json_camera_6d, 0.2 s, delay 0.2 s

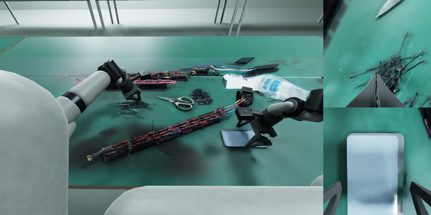R 307 103 597, -41 64 65, 2 -71 70, 90. L -108 -40 742, 38 50 78, 46 63 -63, 1. Base. Camera 524, -1 -70 -71
{"right": {"position": [0.307, 0.103, 0.597], "rotation": [-0.913, -0.299, -0.279, 0.018, -0.709, 0.705], "gripper": 0.090}, "left": {"position": [-0.108, -0.040, 0.742], "rotation": [0.801, -0.599, -0.010, 0.460, 0.626, -0.630], "gripper": 0.001}, "base": [0.000, 0.000, 0.000]}

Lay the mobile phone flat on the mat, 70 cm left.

{"right": {"position": [0.308, 0.106, 0.598], "rotation": [-0.912, -0.300, -0.279, 0.016, -0.706, 0.708], "gripper": 0.089}, "left": {"position": [-0.108, -0.041, 0.742], "rotation": [0.802, -0.598, -0.012, 0.458, 0.627, -0.630], "gripper": 0.000}, "base": [0.000, 0.000, 0.000]}
